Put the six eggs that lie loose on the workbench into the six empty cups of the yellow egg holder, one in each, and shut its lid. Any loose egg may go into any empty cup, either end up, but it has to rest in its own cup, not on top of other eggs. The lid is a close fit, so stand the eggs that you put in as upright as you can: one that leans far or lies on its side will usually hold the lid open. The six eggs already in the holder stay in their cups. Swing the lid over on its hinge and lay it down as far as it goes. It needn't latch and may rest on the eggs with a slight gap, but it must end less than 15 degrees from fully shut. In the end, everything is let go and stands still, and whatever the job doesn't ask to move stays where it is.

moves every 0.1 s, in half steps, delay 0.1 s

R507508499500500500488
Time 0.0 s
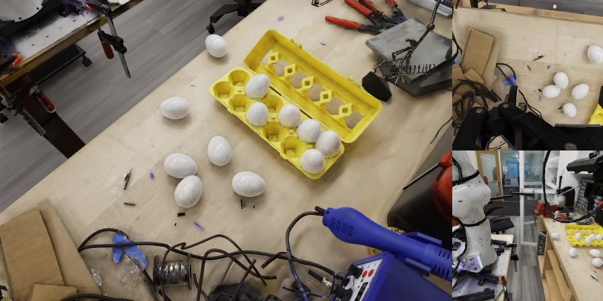C564 R441558315508599489558504581087e368467418

R515518496500500500488
R526536494507510497490
R539550491512520493500
R548560489523538487500
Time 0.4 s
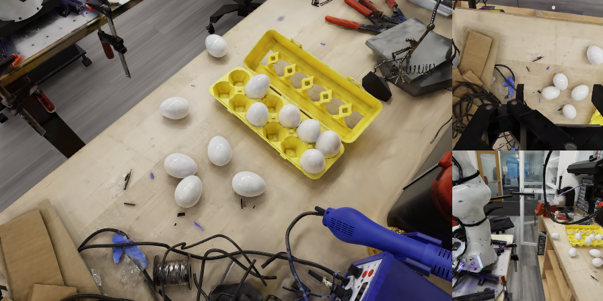C564 R442560316508599491560502580075e370467417

R551564484530552483500
R551564480539562481500
R548564477541570480500
R545562476545574479500
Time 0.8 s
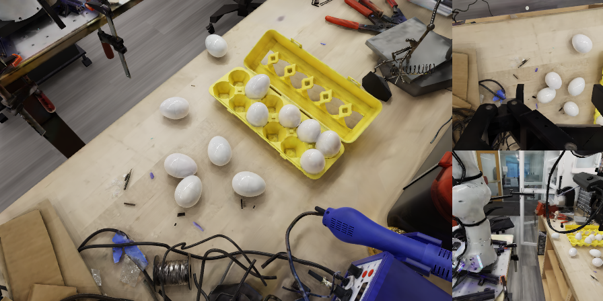C564 R449570316516599504577485562075e376468409

R543558480546574481500
R539554481548574480500
R536552484549574481500
R534550485551574480500
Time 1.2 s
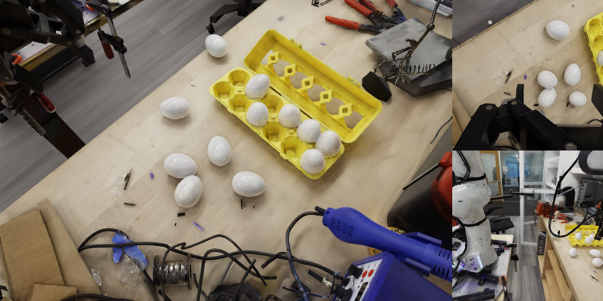C564 R455581314534592519591463520075e384470400

R534548485551574480500
R533548486551574480500
R533548486551574480500
R531548488551574480500
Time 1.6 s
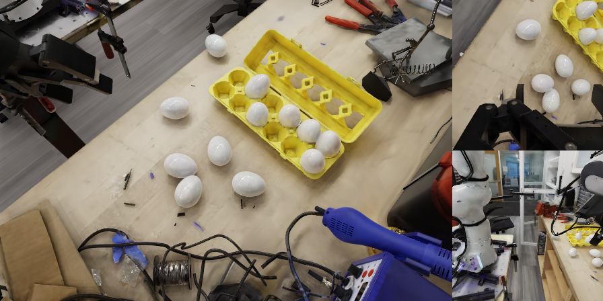C564 R460588313550583524587454481075e389472393

R528550490551574480500
R527552491549572478500
R525552493549572478500
R525554493549572478500
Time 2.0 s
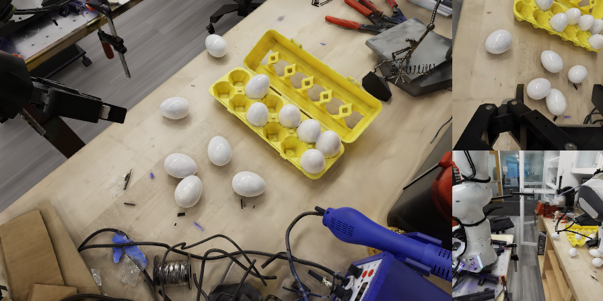C564 R465596311568570522566454441075e393476387

R523554494551574480500
R525556493551572480500
R525558493549572481500
R524560491547570482500
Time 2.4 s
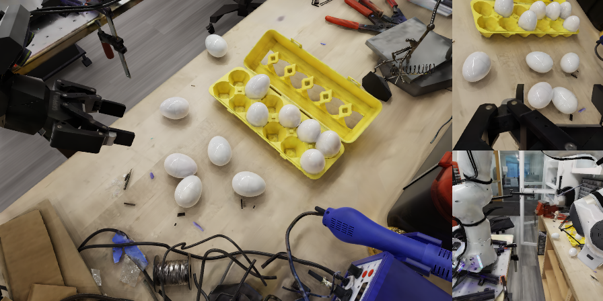C564 R469604310581557510534466412075e397479382

R522562492547568482500
R519560492543562483500
R517558492539556484500
R515554490532546489500
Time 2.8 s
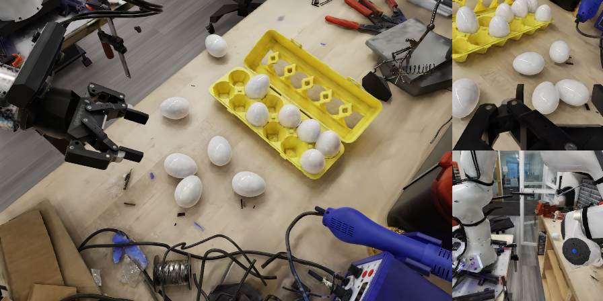C564 R473614309587548493501485401075e402483378

R514550492528538490500
R512540493521528494500
R511534491515520496500
R507520489510512497500
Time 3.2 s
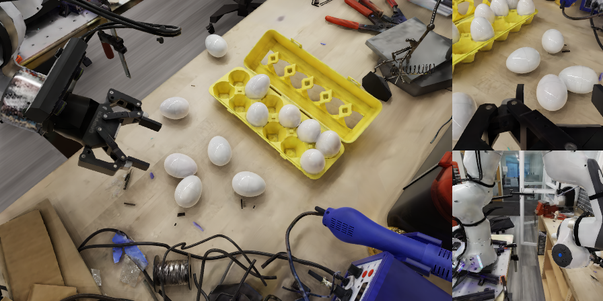C564 R475621309587546484483497401075e405487375

R504508489506508498500
R504502489504506499500
R502498490503506497500
R504498492503504497500
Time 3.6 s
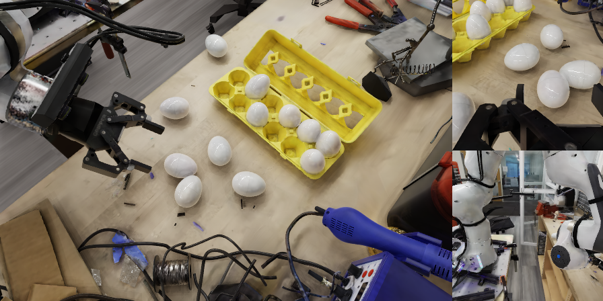C564 R476623309587546483481498402075e406488374

R502498493503504497500
R502498493
R501500494
hold
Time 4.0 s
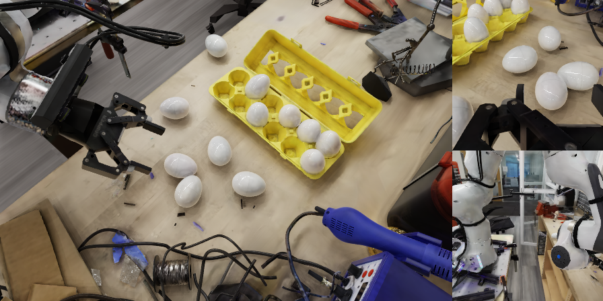C564 R476623308587545482480499402075e406489373

hold
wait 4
R507506499
R512514498
R522526495
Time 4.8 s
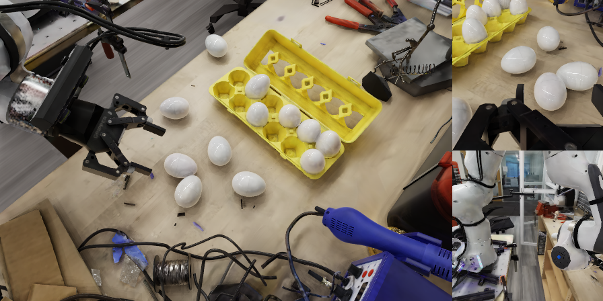C564 R477623308587545481479500402075e406489373

R529538495
R531544493
R531544493
R526540494
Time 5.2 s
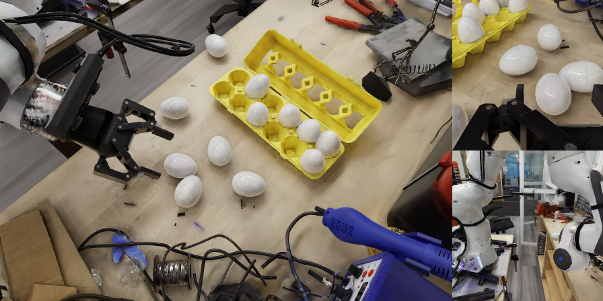C564 R480627307588544481478502402075e408492370

R522534495
R517528496495498504500
R515524496495496504500
R513520497495496504500
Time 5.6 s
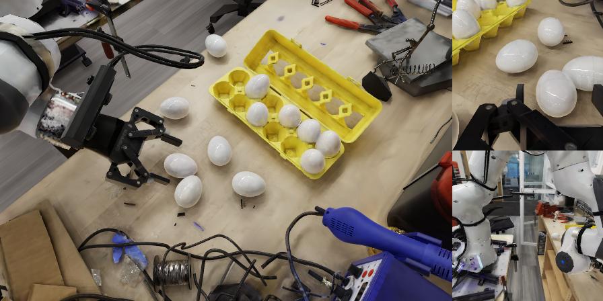C564 R483632306588545482478503402075e411496368

R512518498494496502500
R508514501494498502500
R507512502494498502500
R505508503494498502500
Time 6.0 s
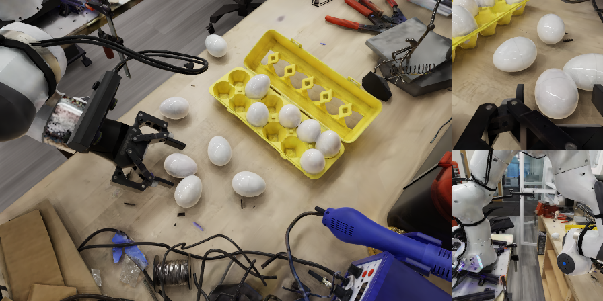C564 R484634306588545482478503402075e412498367

R503506503494496502500
R503504503494496502460
R503504503494496502460
R503504503495498504460
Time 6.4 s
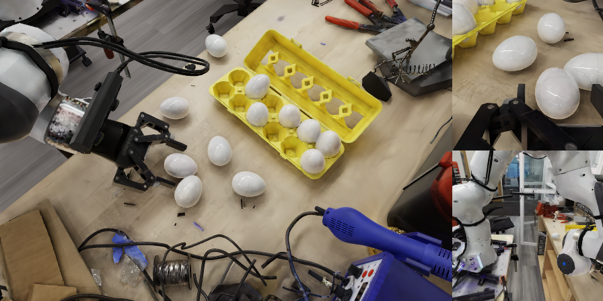C564 R485634306588545482479502402068e413498367

R501502502497498503460
R497502500498500501460
R496502498498500501460
R493488498498500501460
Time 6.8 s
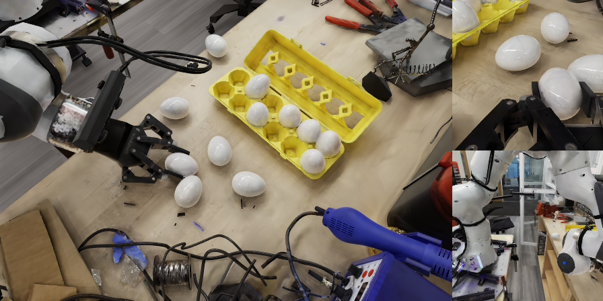C564 R485635306587545482480500402046e413499367

R490476500500500500460
R492456506501500502490
R497436513500498503490
R511412530493488513490
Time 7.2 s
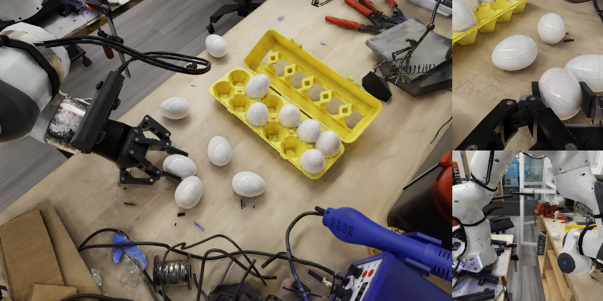C564 R485634305587545481479499402046e413497368

R523396548488476523490
R536394564479462535490
R545400572474454544490
R548418572469450548490
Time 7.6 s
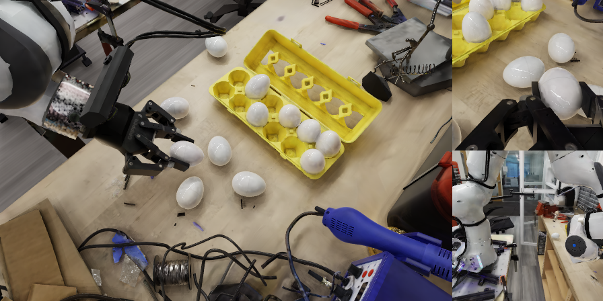C564 R491622310581557489497485401046e412489377

R550434565468450549490
R548452556469452548490
R546464548469454548490
R543474540471458544490
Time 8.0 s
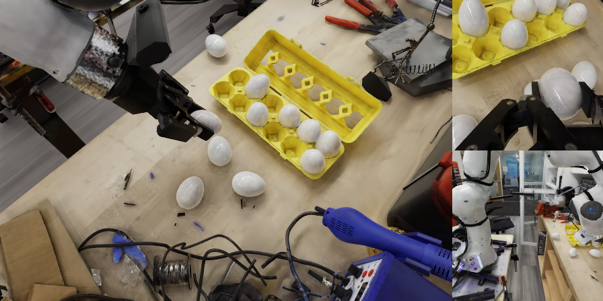C564 R498614318568574496525472407046e412484387

R542480536471460541490
R538482534473462540490
R535486531473462540490
R534488529473462540490
